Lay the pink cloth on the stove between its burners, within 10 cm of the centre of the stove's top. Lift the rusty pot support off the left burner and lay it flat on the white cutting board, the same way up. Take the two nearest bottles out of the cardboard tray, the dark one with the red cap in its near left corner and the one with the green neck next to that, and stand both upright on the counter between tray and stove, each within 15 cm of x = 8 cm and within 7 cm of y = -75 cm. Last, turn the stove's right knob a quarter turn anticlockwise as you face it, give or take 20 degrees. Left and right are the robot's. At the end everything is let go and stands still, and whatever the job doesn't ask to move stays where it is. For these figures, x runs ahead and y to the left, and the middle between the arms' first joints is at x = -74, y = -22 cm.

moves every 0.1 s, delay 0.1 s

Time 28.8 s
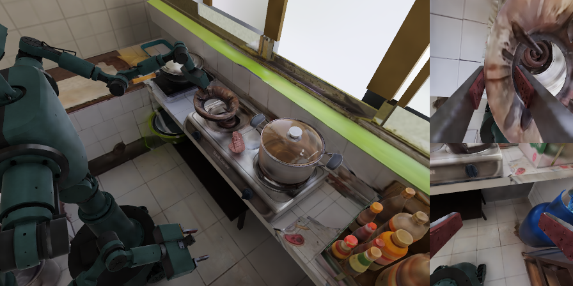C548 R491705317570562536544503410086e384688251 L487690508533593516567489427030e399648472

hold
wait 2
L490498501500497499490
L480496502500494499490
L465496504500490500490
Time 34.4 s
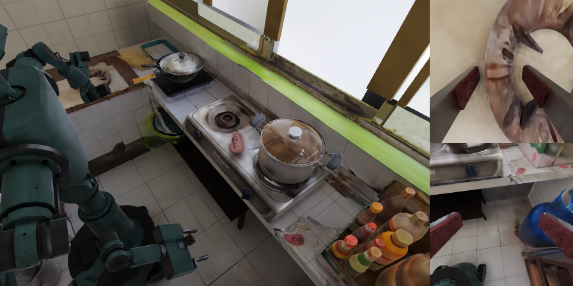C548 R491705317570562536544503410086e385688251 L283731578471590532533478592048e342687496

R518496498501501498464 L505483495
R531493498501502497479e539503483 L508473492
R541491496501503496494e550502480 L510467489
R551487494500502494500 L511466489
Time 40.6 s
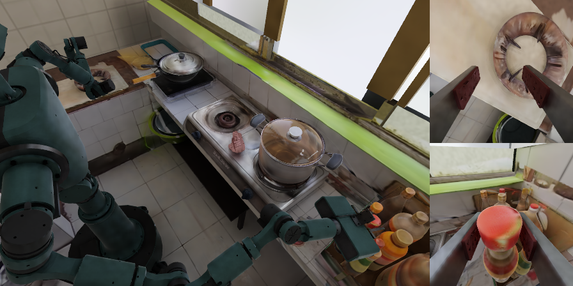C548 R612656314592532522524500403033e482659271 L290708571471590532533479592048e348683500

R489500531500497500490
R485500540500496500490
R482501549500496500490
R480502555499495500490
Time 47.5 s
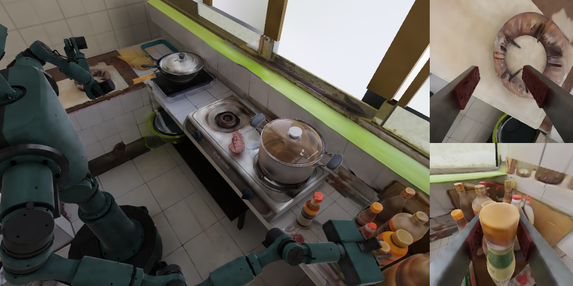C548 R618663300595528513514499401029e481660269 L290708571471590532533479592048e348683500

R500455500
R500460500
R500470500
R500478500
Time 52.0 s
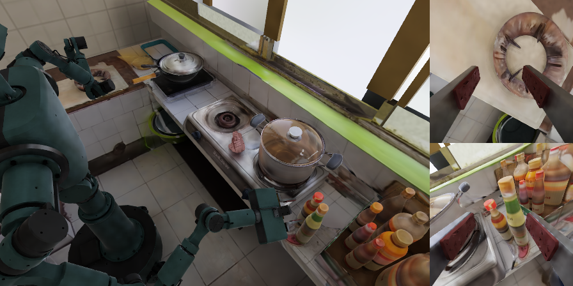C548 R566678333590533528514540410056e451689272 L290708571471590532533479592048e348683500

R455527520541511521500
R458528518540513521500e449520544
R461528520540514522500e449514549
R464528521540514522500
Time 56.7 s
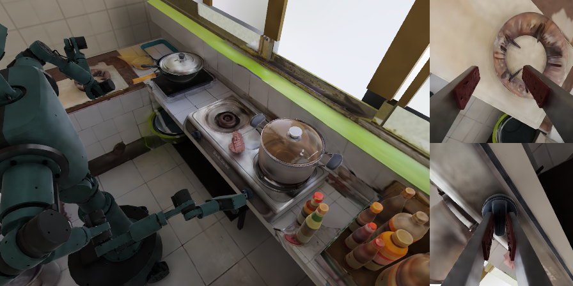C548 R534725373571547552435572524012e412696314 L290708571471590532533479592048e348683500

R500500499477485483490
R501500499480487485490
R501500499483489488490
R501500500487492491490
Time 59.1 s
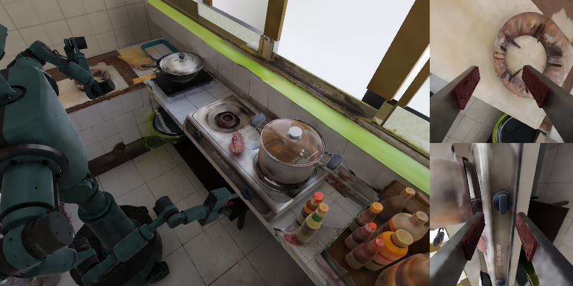C548 R522716364572546552462589474034e406700295 L290708571471590532533479592048e348683500

R493497496
hold
hold
hold
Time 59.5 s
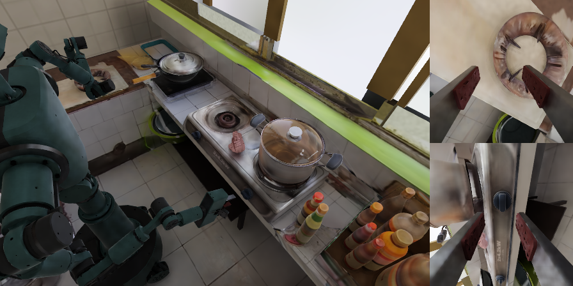C548 R519714362572546552462589474034e403700293 L290708571471590532533479592048e348683500

hold
hold
hold
hold
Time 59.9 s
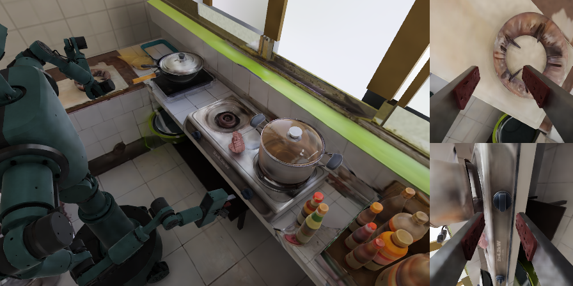C548 R519714362572546552462589474034e403700293 L290708571471590532533479592048e348683500

hold
hold
hold
hold
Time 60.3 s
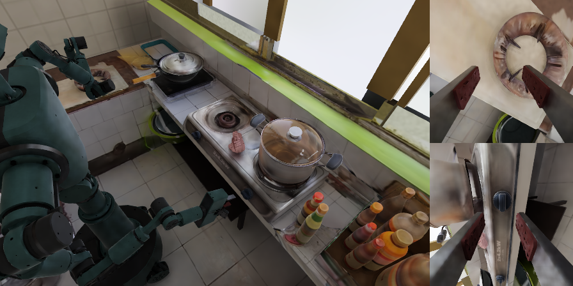C548 R519715362572546552462589474034e403700293 L290708571471590532533479592048e348683500

hold
hold
hold
hold
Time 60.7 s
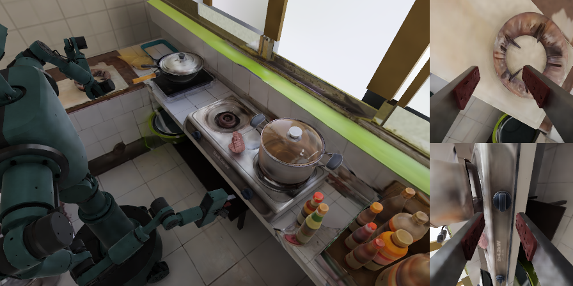C548 R519715362572546552462589474034e403700293 L290708571471590532533479592048e348683500

done
